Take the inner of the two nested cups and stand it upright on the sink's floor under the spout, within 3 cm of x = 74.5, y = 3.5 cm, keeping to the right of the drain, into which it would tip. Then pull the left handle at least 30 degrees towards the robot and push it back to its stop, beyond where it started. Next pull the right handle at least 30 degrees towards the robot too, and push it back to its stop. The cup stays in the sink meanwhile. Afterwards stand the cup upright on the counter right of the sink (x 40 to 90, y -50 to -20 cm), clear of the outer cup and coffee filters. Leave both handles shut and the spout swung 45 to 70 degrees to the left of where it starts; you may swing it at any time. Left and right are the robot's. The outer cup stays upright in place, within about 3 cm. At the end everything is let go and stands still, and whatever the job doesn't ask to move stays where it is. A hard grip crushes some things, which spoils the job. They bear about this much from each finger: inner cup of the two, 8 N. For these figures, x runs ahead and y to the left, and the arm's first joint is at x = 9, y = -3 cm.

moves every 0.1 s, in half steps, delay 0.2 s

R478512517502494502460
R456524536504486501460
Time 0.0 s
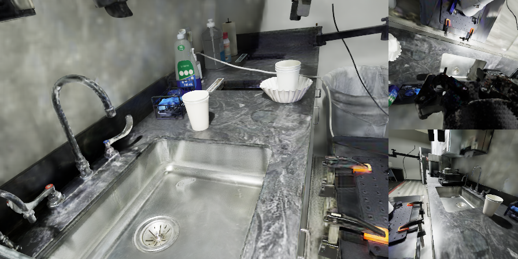C527 R553522397479596481484478404087e662456337

R426542563508476503460
R401558586510468501469
R387566602512464498478
R380566613514464496487
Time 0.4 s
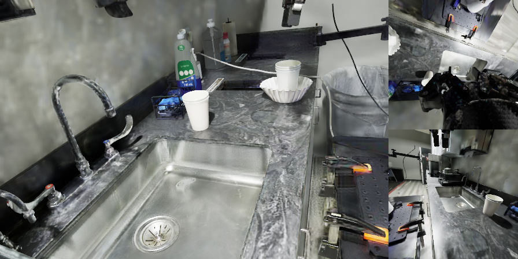C527 R548525400477596482491480403061e658454341

R377566618514464496500
R375566620514462498500
R373564618514462498500
R373564620514464500500
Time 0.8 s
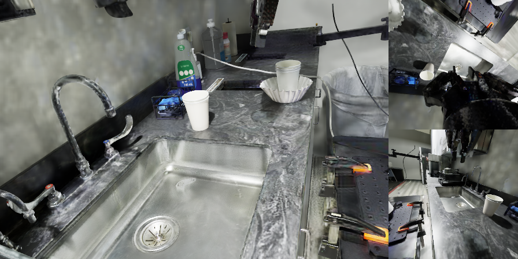C527 R532534413479596484509485401043e641445354

R373568618516464500500
R375572618518464500500
R379582617518466498500
R380590615516470498500
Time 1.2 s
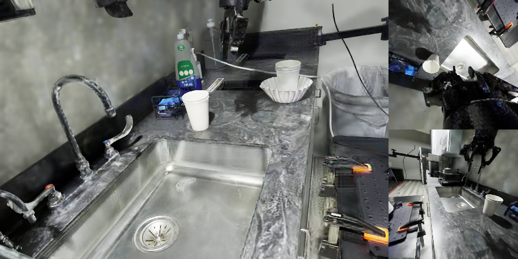C527 R516543426479597484527490404043e616441362

R388596610516474498500
R394600607516476498500
R414584593512480498500
R430568578510484499500
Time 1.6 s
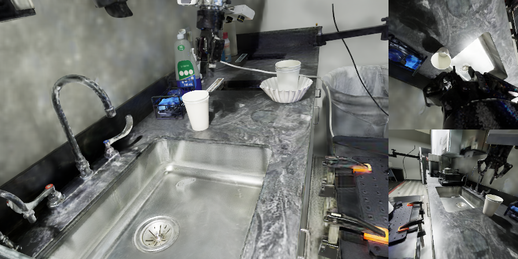C527 R501555438480597487540496409043e589445365

R451540557506490499500
R467518539504494501500
R477502523
R484494516
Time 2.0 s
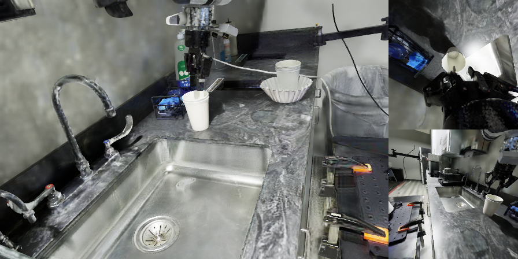C527 R493566447483598489546498411043e572452368

R485494512
R487496510
R491498507
R495502505
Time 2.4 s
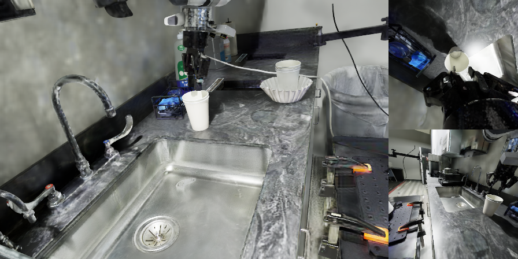C527 R492566449482598490547500412043e571454369

R496504503
hold
hold
hold
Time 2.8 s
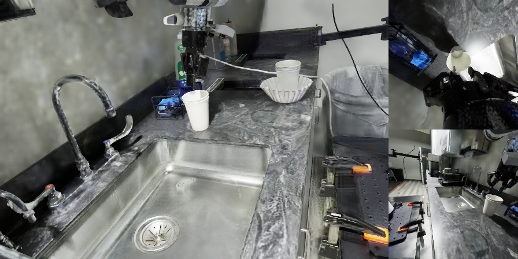C527 R491566450482598490547500412043e570454369

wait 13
R502504500
R503508504
R503514506
R501518508
R501524508
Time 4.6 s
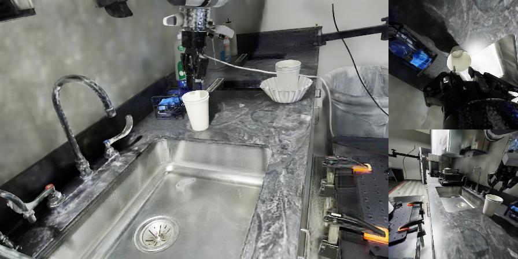C527 R491566450482598490547500412043e570455370

R499526510
R497528508
R495530509
R495528509
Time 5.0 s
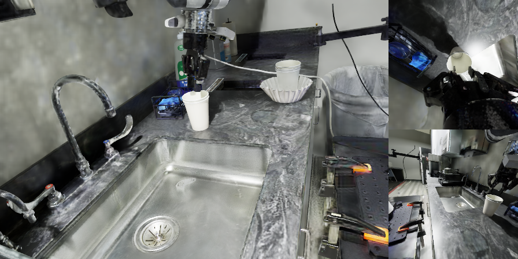C527 R491568450482598489547499412043e569455370

R493528509
R493528511
R493526511
R492526513
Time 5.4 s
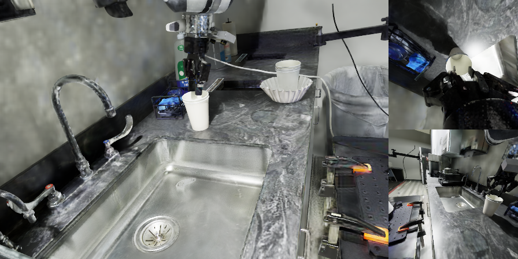C527 R492571450482598488547497412043e568456371

R492528513506500501500
R492526515506500501500
R492522515506500501500
R492518515506500501500
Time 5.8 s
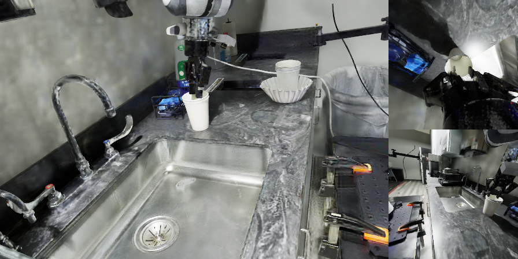C527 R492573450482598487548497412043e567457371

R492516515506500501512
R492514515506500501512
R492514515508500501510
R492516515508500501500
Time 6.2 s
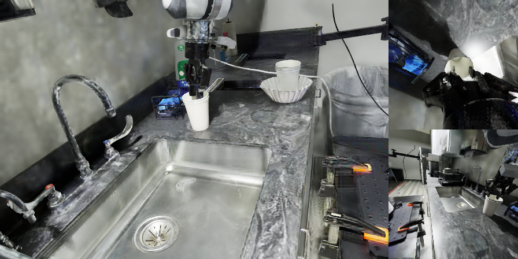C527 R492574450483598487548497412050e567458371

R492520513506500501500
R492524513506500501500
R494528513506500501500
R494528513506500501500
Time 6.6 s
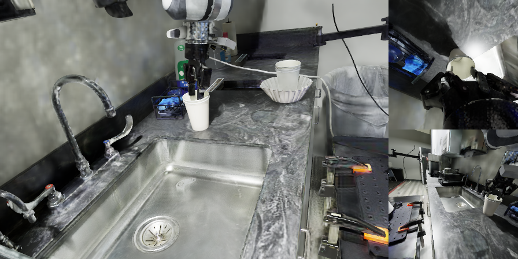C527 R492575450482598487548497412056e566458372

R494530513506500501500
R494528513506500501500
R494528513506500501500
R494528513506500501500
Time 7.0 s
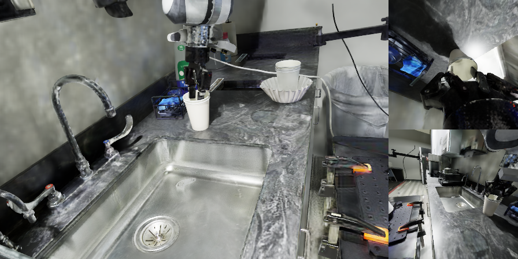C527 R492577450482598487548497412056e565459372

R496530513506500501500
R496534513506500501500
R498538512506500499500
R497542510506500499500
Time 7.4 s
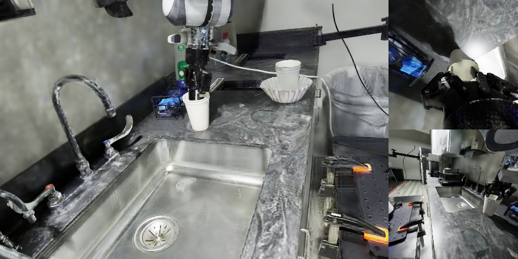C527 R491579450481597487548497412056e565459373

R499546510506500497500
R500500500500500500500
R500500500
hold
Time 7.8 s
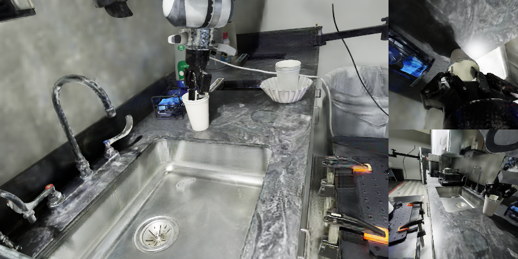C527 R491579450480597487547498412055e565460373

hold
R500470500
R500442500
R502400500504500497500
R506366501
R508348497506502497500
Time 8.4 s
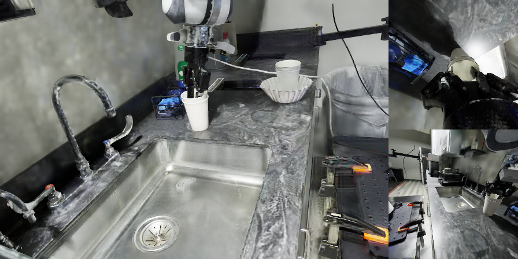C527 R490576451480597487548498412055e566458373

R507344491506502497500
R503372463503502495500
R500400437503504495500
R493450402503504494500
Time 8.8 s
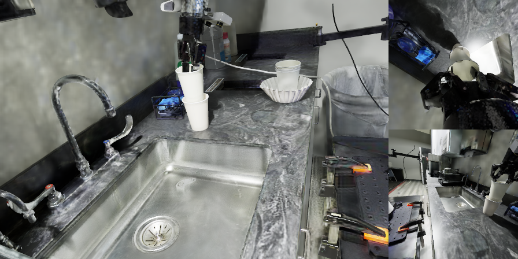C527 R490554451480597488549500413055e574452370

R489488374503504494500
R491532360
R489556360
R493570372
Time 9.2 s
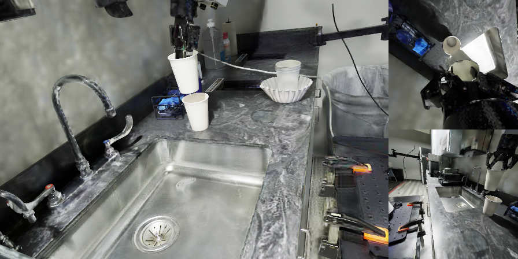C527 R487544438482598488548498413055e582447365

R494574384
R500560409505502503500
R501546431505502503500
R505524461505502503500
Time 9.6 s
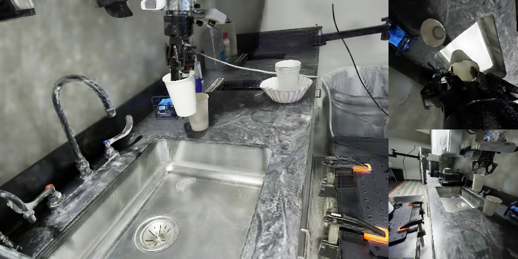C527 R484554418483598488548497413055e585445361

R505510481505504503500
R503502492505504503500
R501500496505504503500
R501500496506504503500
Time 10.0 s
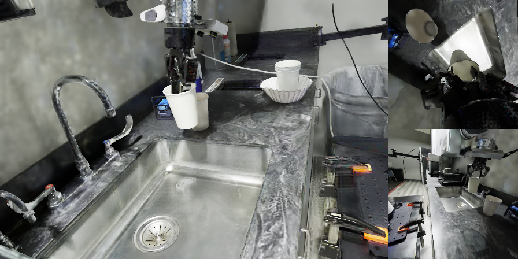C527 R484558412484598487549497413055e585445360

R501502496506504503500
R503504495
R503502495
hold
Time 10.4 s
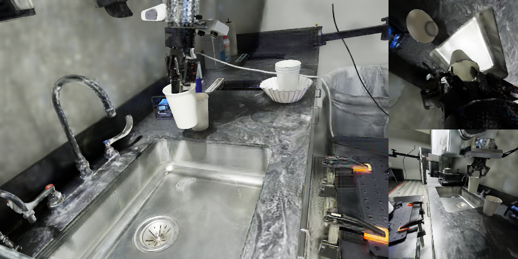C527 R484558412482598489548499412055e586444360

hold
hold
R501500504
hold
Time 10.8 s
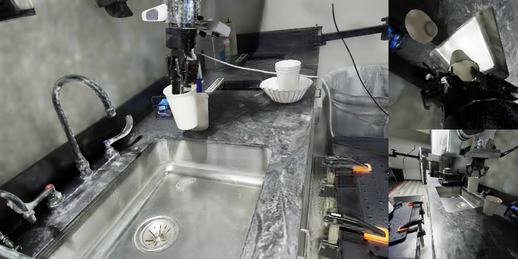C527 R484558411482598490547500412055e587444360

hold
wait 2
R478524489
R457546478
R428580461
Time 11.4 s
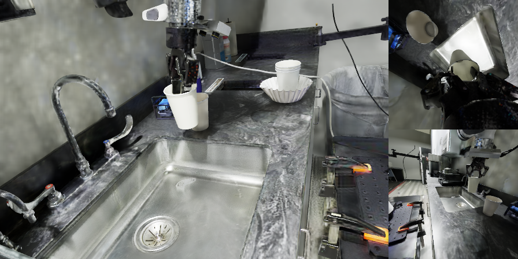C527 R484558411482598490547500412055e587444360

R404608450
R388624449
R380630450
R381636458
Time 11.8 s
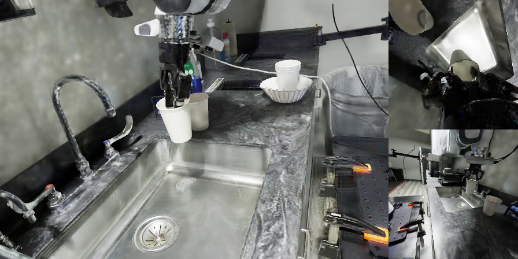C527 R477566405481598490547500412055e579447358

R386638461
R404650475
R421660485
R445666497
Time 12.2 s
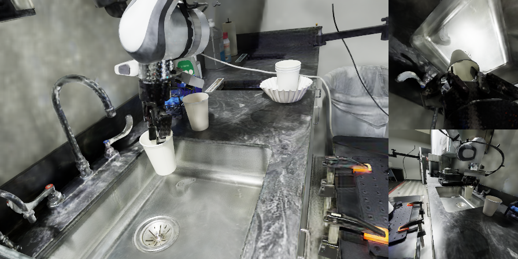C527 R463585396482598492547501412055e563457355

R463666507
R471638512494498503500
R473608510494498503500
R473566508493498505500
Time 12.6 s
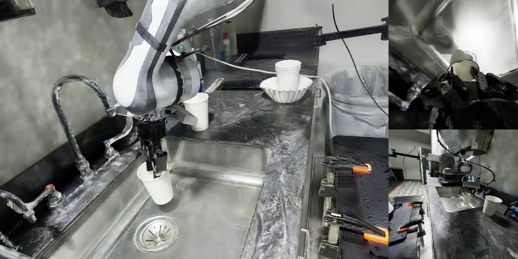C527 R458607394484598493547501412055e550470356

R472534504493500505500
R474516502493500505500
R478510499495500505500
R481510496493500505500
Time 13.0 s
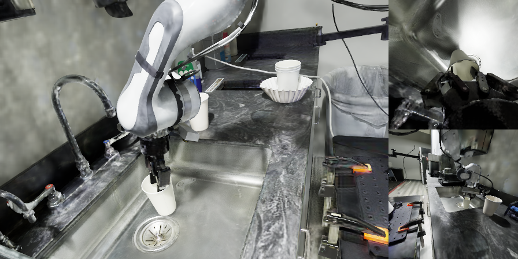C527 R457617395484598493547501412055e545477358

R485514496493500505500
R490514499494500503481
R492512503496500503481
R496506503498498500484
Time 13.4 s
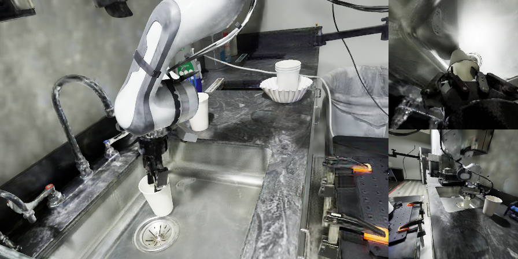C527 R456617394482598491547500412054e545477359

R498502498500498500493
R499498496
R500500500
R500500500
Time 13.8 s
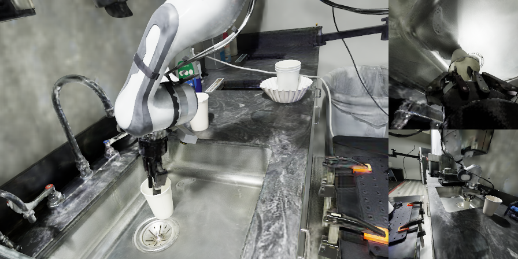C527 R455618395482598490547500412036e544479360

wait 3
R508468503
R513434504
R535406493503496504500
R562388479503490508500
R598394448508480515500
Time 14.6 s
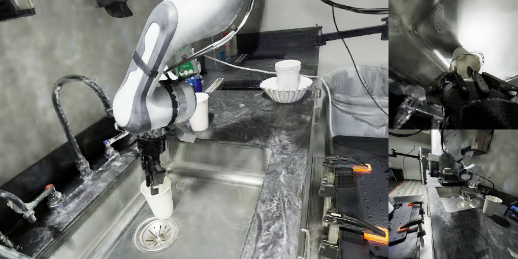C527 R453615396480598490547501412036e545477360

R623406423513472522500
R600416391517464522500
R574418375522460515500
R523418372526460511500
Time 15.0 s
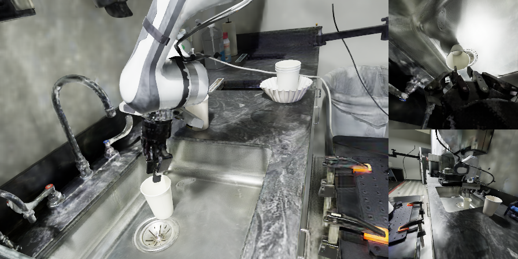C527 R459603390472596492556509417036e554465358

R486418371527460508500
R463424374527462506500
R454430381527464506500
R437436396529464506500
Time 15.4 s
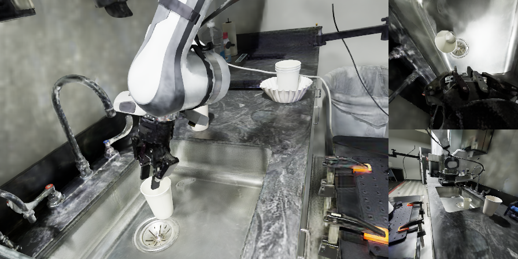C527 R460592371467594495571521433036e562457351

R419438408529464506500
R394448436525470509510
R376460460521478509510
R359480501517486510508
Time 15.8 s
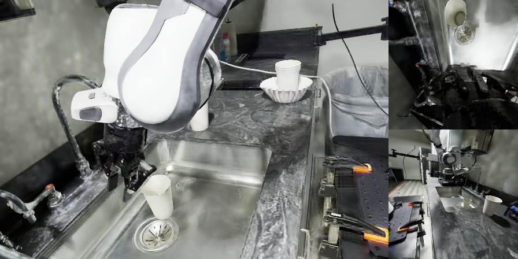C527 R448581352463593501582533454037e564456342

R350494528515492510500
R343504548514494510500
R340508556514492510500
R349524549511492509500
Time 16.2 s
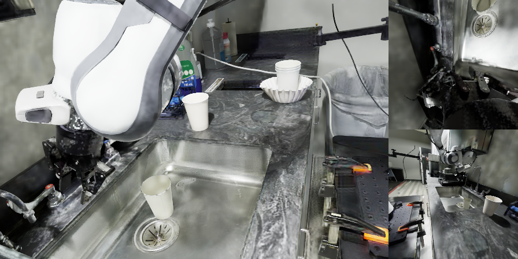C527 R429575350456590504583542464046e557462339

R362538541509494507500
R386562526506496503500
R407578515
R428578508
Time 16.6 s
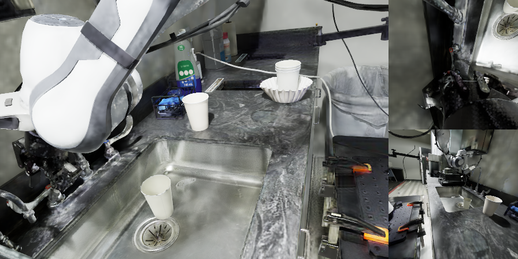C527 R409578357451587507582548468046e546476341

R440568506
R468544502504492499500
R492522499508488499500
R516506500512480498488
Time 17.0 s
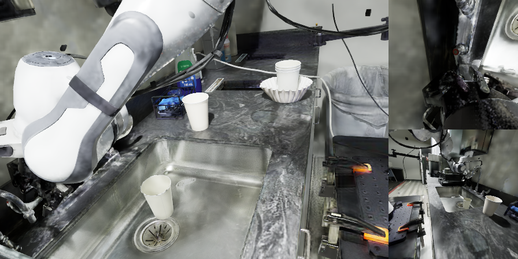C527 R401590359451587508582549469046e538489342

R533496502514476500488
R547496504516472498491
R564498507516472496500
R568494509515474494500
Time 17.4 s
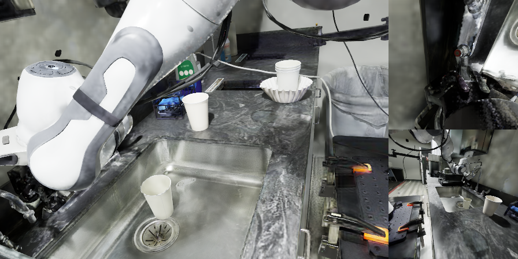C527 R400592360450586508584550479034e537491344

R568490513513476494500
R558490512509484495500
R547490508505490495500
R537492505504494497500
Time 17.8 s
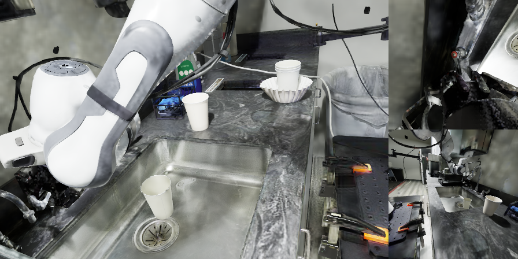C527 R405593361450586508586551494035e539487345

R531492502
R528492500
R528492500
R526494500
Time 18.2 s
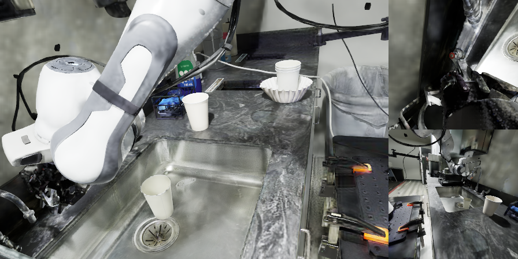C527 R406592362450586508586550497035e540485346

R522500499
R518506498
R512510498
R508512499
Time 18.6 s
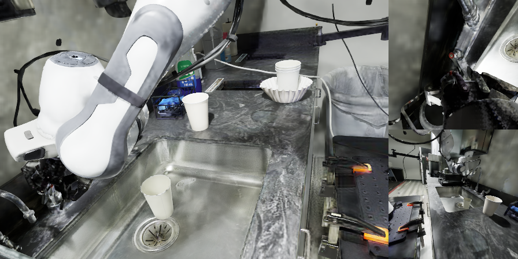C527 R409590362450586508586550498035e541482347

R506514497
R504514497
R504514497
R490508489494510499500
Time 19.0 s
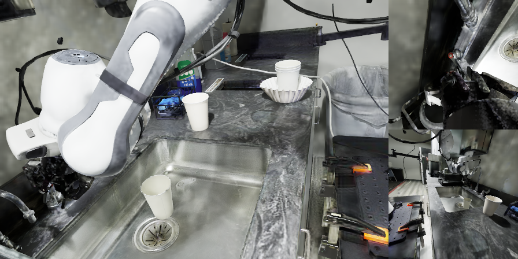C527 R409590362450586508586550498035e541481347

R475502481488518500500
R458498475484528500500
R440492474482532500500
R421488483480534503500
R408486494482536504500
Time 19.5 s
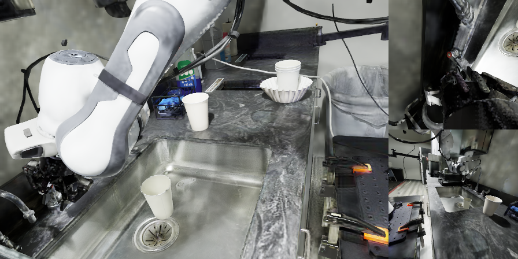C527 R409590360451587507586549489035e541482346

R402488507485534506500
R401486514487532508500
R409486514489526510500
R419488513491522509500
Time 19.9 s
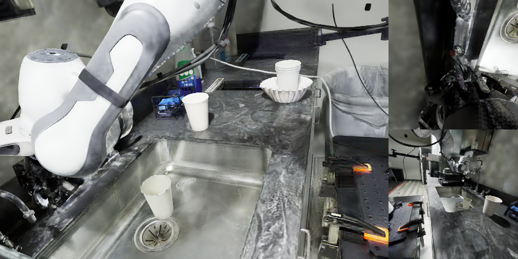C527 R403589359454588506583546470035e539487345

R431488509493516507500
R439490510493514507500
R446488507495510507500
R454488504497506506500
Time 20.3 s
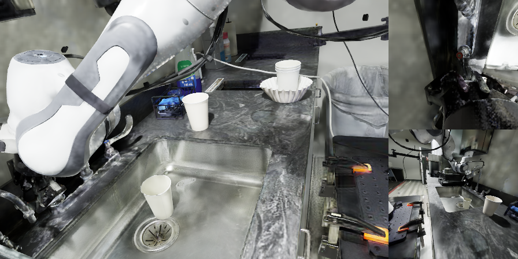C527 R398589361453588507579545459035e536493345

R460488501499504506500
R462488499
R464488499
R466488499
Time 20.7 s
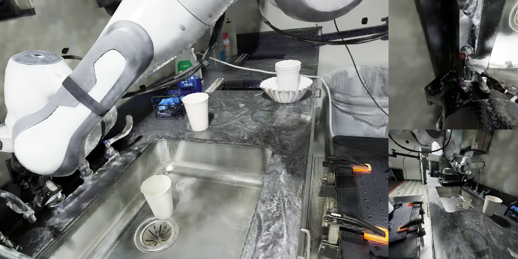C527 R396589362453588507578545457035e536495346

R465486497
R466478490501500506500
R468470486501498506500
R474466487501498506500
